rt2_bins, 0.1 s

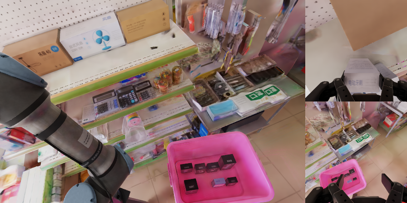R 375 -359 135, 50 0 -87, 1 -100 0, 88. L 322 856 141, 0 0 -100, 21 -98 0, 69. Camera 79 -16 463, 52 30 -80, 30 -94 -16

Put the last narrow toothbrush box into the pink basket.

0 128 128 128 128 128 128 0 135 119 128 128 128 128 169
